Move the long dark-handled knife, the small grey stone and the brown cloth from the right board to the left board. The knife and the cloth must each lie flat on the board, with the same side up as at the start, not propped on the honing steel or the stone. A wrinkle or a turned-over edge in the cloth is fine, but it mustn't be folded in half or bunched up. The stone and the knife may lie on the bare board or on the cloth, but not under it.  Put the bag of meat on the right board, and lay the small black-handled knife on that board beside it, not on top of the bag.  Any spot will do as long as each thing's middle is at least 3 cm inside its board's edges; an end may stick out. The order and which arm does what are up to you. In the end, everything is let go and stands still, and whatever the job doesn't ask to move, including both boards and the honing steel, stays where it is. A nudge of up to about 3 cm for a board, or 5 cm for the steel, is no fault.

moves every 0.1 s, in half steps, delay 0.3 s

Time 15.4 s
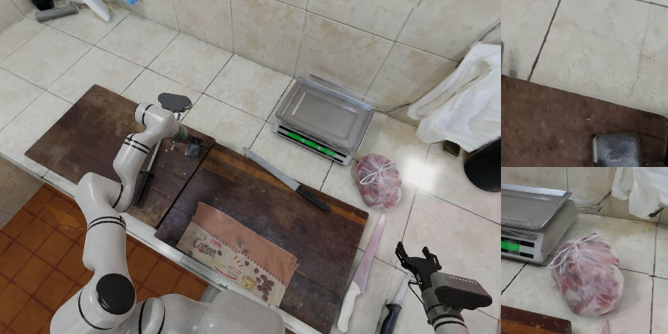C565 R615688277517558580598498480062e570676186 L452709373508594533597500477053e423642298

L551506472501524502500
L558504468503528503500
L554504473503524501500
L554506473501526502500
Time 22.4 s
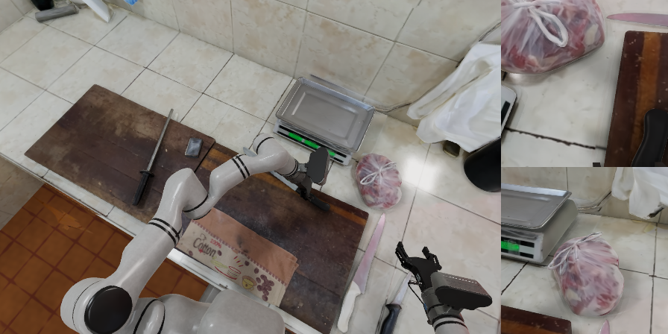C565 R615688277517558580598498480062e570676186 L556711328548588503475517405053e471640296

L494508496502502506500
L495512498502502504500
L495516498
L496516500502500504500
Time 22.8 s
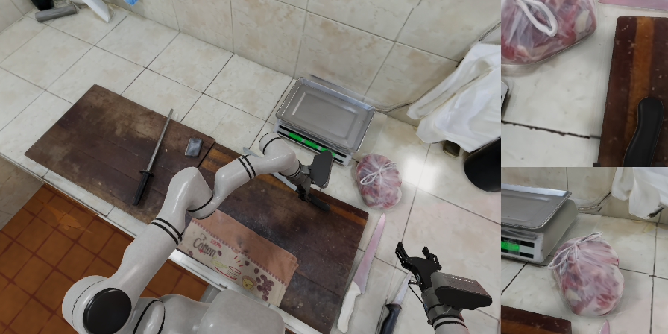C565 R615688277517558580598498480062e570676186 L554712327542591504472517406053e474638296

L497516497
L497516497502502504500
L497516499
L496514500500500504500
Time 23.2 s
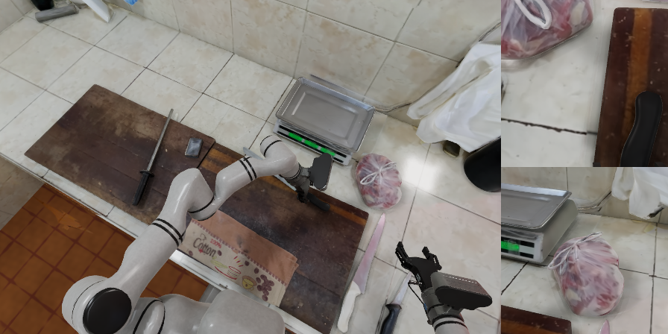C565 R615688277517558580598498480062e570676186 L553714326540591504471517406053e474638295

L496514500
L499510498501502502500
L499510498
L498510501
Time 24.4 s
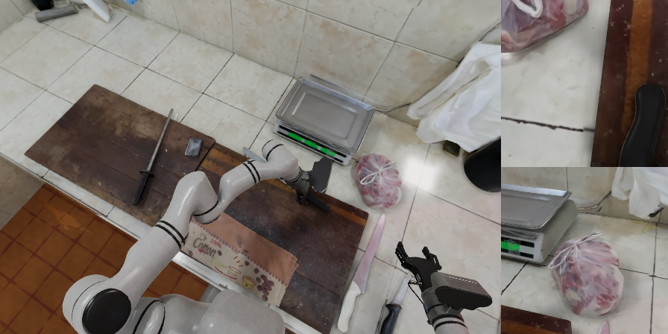C565 R615688277517558580598498480062e570676186 L553719327539592504469517406053e477639293

hold
hold
L498500501500500500460
L498502501500500500460
L496468502500500500460
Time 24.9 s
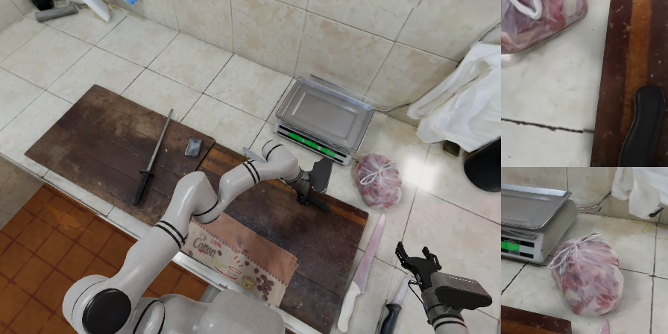C565 R615688277517558580598498480062e570676186 L553719326539592504469517406053e476639293

L493436503500500500466
L480416515502500499472
L465414519502500499491
L472448516
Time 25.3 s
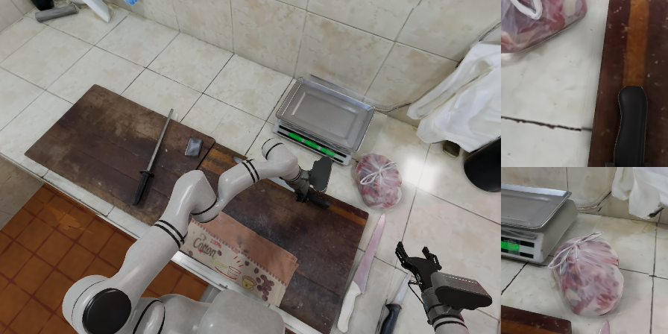C565 R615688277517558580598498480062e570676186 L553715326538592504470517406019e475638295

L489482509
hold
hold
hold
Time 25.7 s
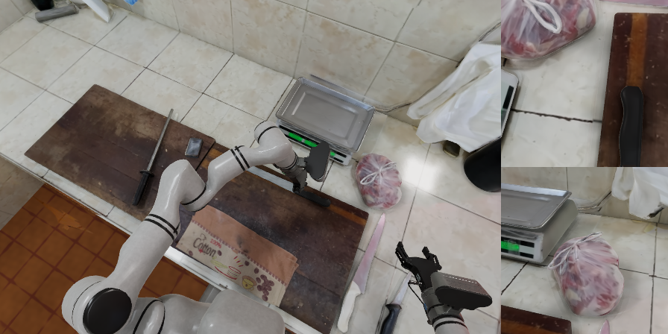C565 R615688277517558580598498480062e570676186 L548703329539592505470518406000e470634299

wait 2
L505514496495498498540
L509526492489494494540
L513532490487492490540
L515532489487492490523
L513534490488492492509
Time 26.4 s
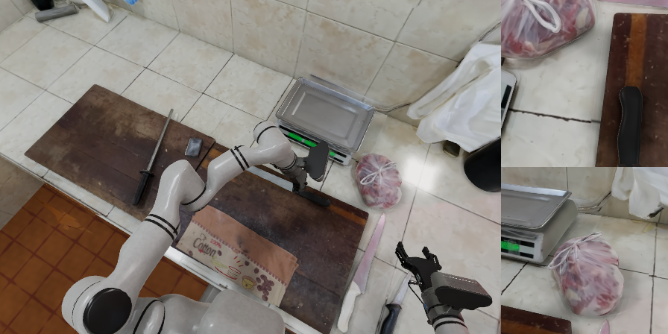C565 R615688277517558580598498480062e570676186 L548704328540592503471516406018e470635298

L511534491488492492500
L508534492491496495500
L503532497
L503524497
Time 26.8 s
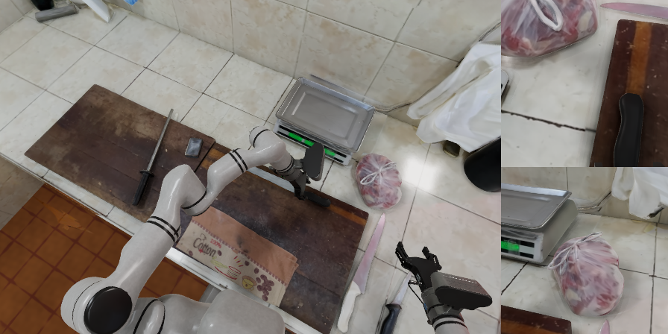C565 R615688277517558580598498480062e570676186 L551710327545589498477509403050e470638297

L506518498
L504516498
L504514498
L504514498
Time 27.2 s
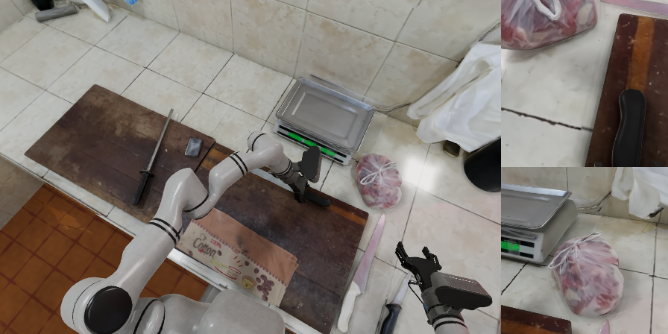C565 R615688277517558580598498480062e570676186 L551716326547588496478507403050e471640296

L504514498
L504510498
L504504498
hold
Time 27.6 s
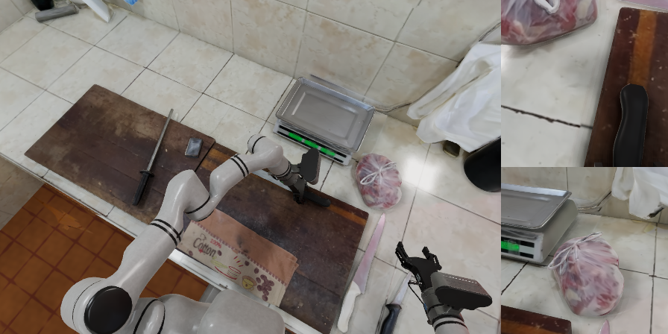C565 R615688277517558580598498480062e570676186 L551719326547588496478507403050e472641295

hold
hold
hold
hold
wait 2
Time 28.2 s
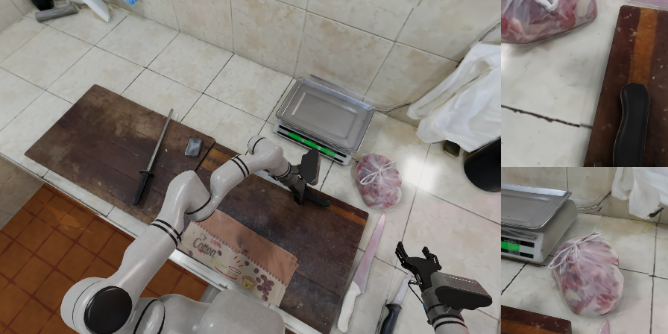C565 R615688277517558580598498480062e570676186 L552720326547588496479507403050e472641295

L500500500500500500460
L500500500500500500460
L500502500500500500462
L498502501500500500466
L498502501500500500467
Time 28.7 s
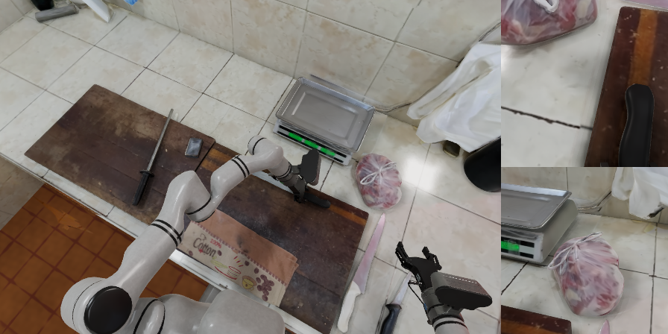C565 R615688277517558580598498480062e570676186 L552720326547588496478507403037e472641295

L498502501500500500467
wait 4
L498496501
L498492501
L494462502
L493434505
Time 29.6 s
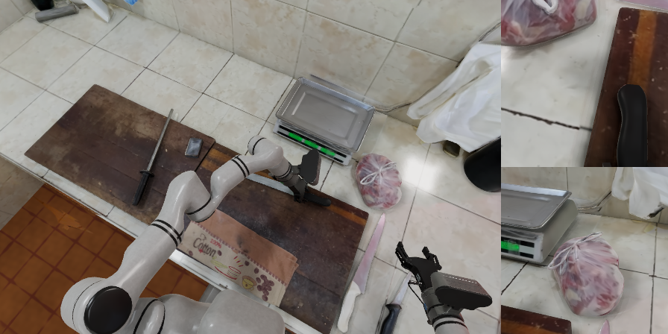C565 R615688277517558580598498480062e570676186 L552720326547588496478507403034e472641295

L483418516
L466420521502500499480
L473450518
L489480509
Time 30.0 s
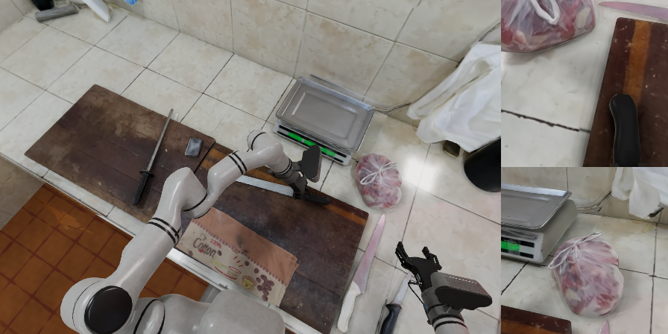C565 R615688277517558580598498480062e570676186 L551712326547588495478506403011e470639297

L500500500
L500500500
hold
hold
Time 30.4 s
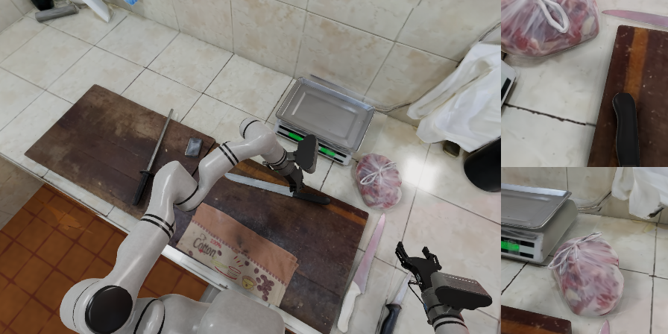C565 R615688277517558580598498480062e570676186 L547704328547588496478507403000e466637300

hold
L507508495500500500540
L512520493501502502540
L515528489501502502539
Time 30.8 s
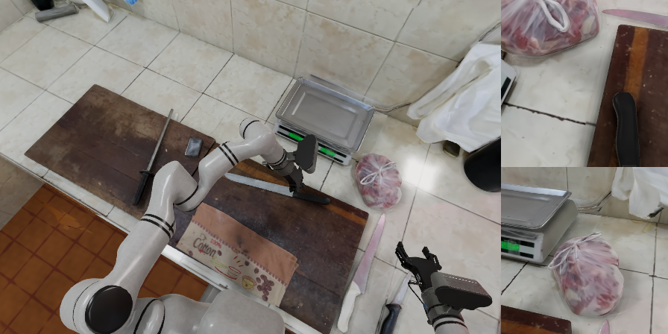C565 R615688277517558580598498480062e570676186 L547704328547588496479507403000e466637299

L515526489501502502520
L513528490500502500507
L514530492
L507532495
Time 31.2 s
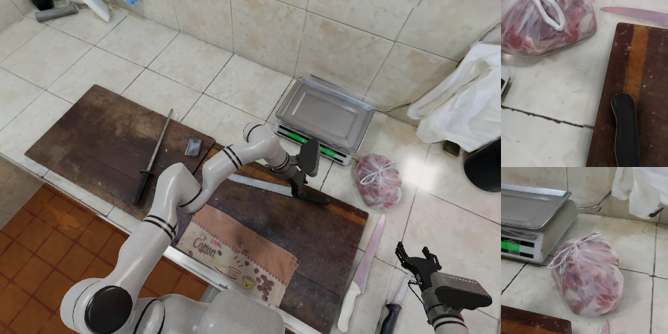C565 R615688277517558580598498480062e570676186 L549708327546589496478507403043e468638298

L503528497
L500524500
L500520500
L500516500
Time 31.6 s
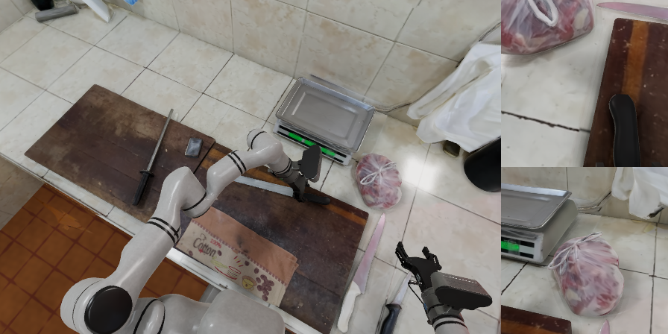C565 R615688277517558580598498480062e570676186 L551713326547588496477507403047e470640297

L499516498
L500516500
L500516500
L502510499
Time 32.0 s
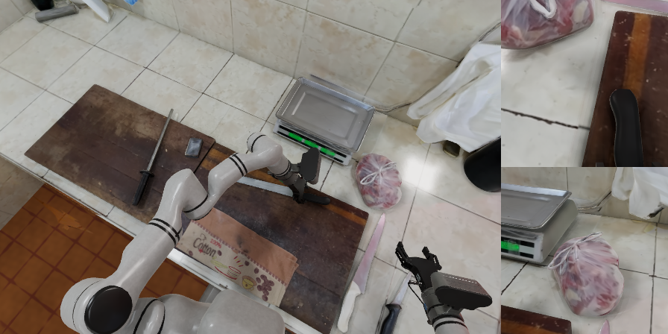C565 R615688277517558580598498480062e570676186 L551717326546588496477507403047e471641296

hold
hold
hold
hold
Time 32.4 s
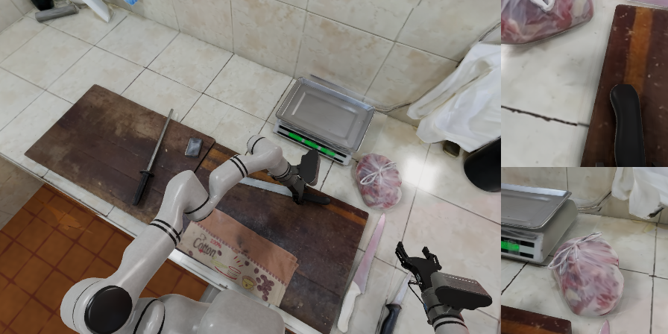C565 R615688277517558580598498480062e570676186 L551719325546589496477507403047e471641295

L498500494500500504490
L495500489501500506490
L491502480500504511492
L488502472502504514500
L484502463502504519500
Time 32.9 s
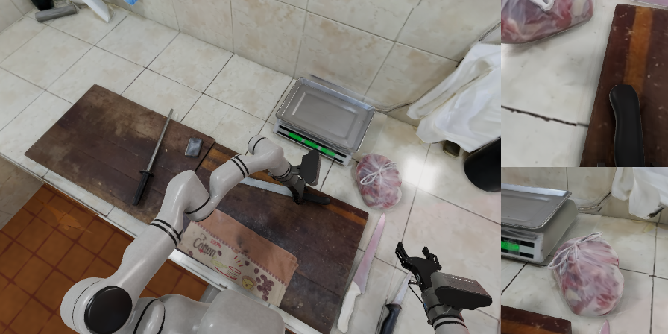C565 R615688277517558580598498480062e570676186 L551719325545589496477507403042e472641295

L484502459502508519500
L484502457502506521500
L483502455502506521500
L484502457502508521500
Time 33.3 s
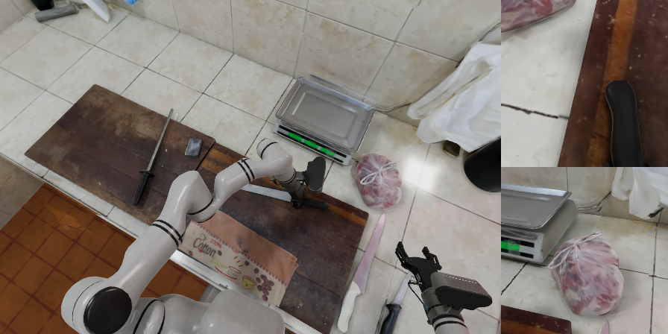C565 R615688277517558580598498480062e570676186 L548719320535594496474505403037e474640294

L485502465502506519500
L488502472502504514500
L490502476500502511500
L491502480500502511500
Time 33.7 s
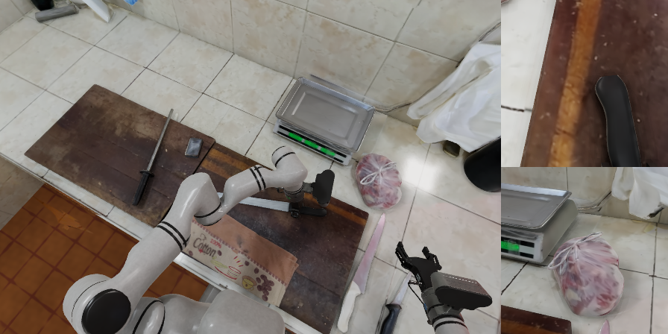C565 R615688277517558580598498480062e570676186 L544720311520598496470503405037e479638292

L492502482501502508500
L493502483501502508500
L493502490
L493502490501502506500
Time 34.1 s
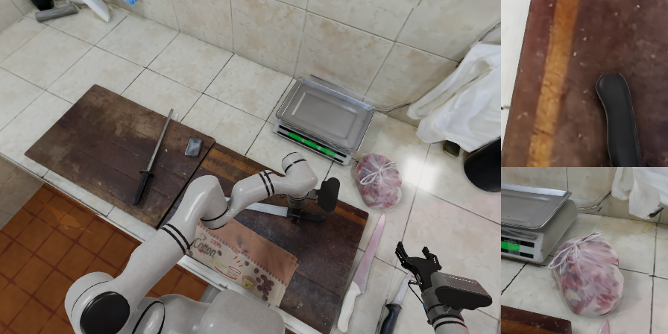C565 R615688277517558580598498480062e570676186 L543720307514599497468501405037e482637290

L493504488501502506500
L493504488
L495504493
L497502497e504494498
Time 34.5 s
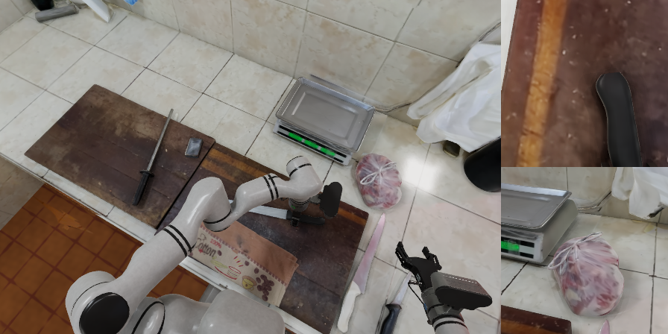C565 R615688277517558580598498480062e570676186 L542721305510599497467501406037e484636289

hold
hold
hold
hold
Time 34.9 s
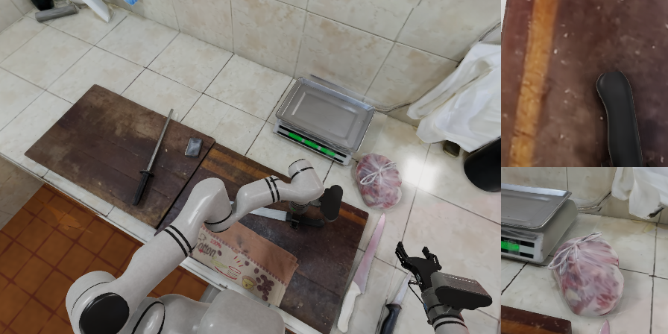C565 R615688277517558580598498480062e570676186 L542721304509600497467500406037e485636288

L501500502501486506500
L502500504502474510500
L504502500502484506500
L504504498
hold
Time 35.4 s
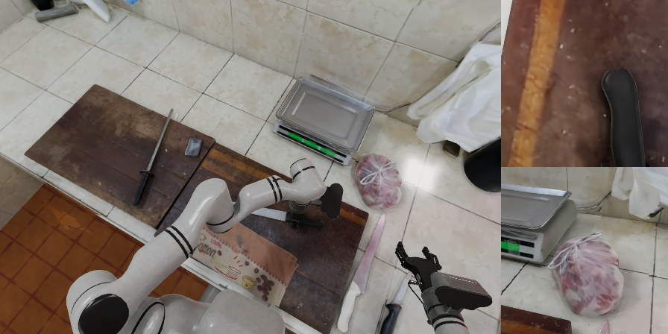C565 R615688277517558580598498480062e570676186 L541721305507600498473500404037e486635287

hold
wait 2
L500502500500498500464
L500502500500498500464
L499502498500500500469
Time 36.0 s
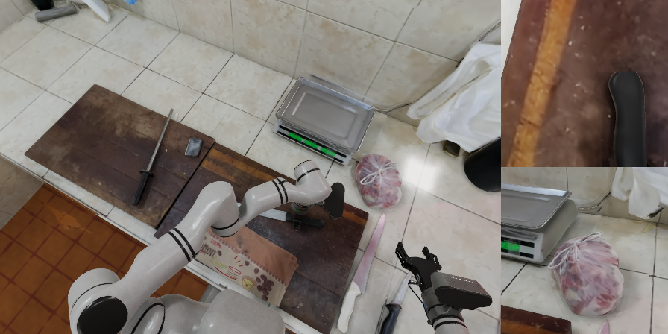C565 R615688277517558580598498480062e570676186 L542721304505600499477500403037e489633285

L500502500500500500469
L500502500500500500469
L500500500
L499496498
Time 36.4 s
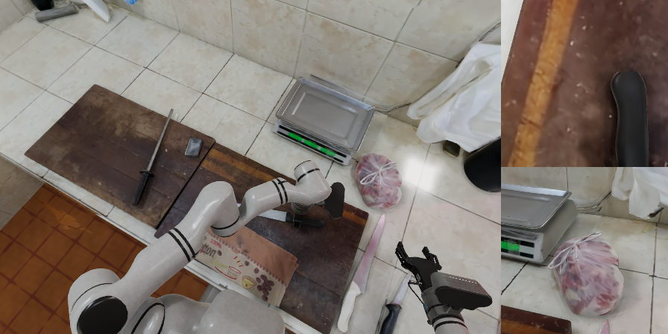C565 R615688277517558580598498480062e570676186 L542721305505600499478500402032e489633285

L499492498
L501490502
L500492504
L501494502
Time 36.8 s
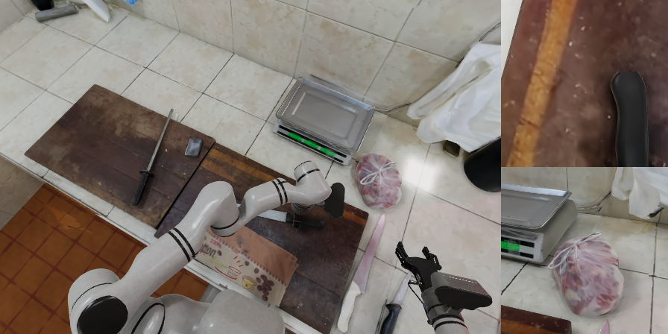C565 R615688277517558580598498480062e570676186 L542721304505600499478500402032e489633285

L501496502
L502496504
L502496504
L503496501
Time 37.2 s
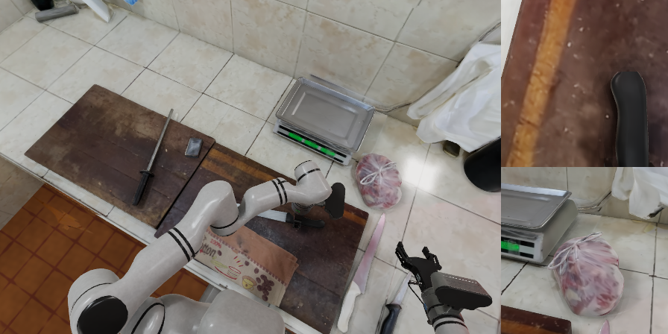C565 R615688277517558580598498480062e570676186 L542720304505600499478500402032e488633286

hold
hold
hold
hold
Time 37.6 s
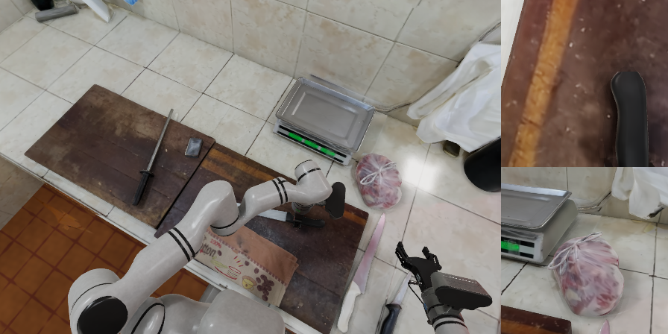C565 R615688277517558580598498480062e570676186 L542720304505600499478500402032e489633286

L498476501
L496452502
L482432510500490500490
L463428516500478500490
L444446526502472499490
